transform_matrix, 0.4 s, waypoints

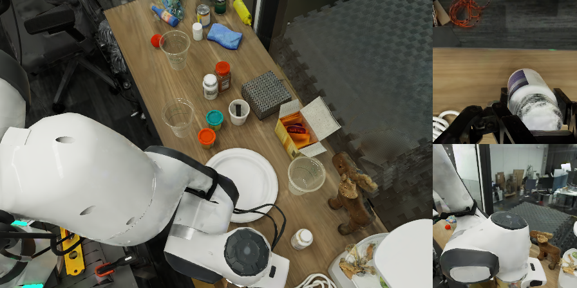R 445 -227 70, 2 0 -100, -1 100 0, 48. Camera 364 -270 948, 18 38 -91, 90 -43 0
matrix: -1.000 -0.007 0.019 0.445 -0.007 1.000 -0.003 -0.227 -0.019 -0.003 -1.000 0.070; gripper: 0.048

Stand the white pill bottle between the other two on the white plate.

matrix: -1.000 -0.001 0.003 0.442 -0.001 1.000 0.002 -0.213 -0.003 0.002 -1.000 0.092; gripper: 0.008
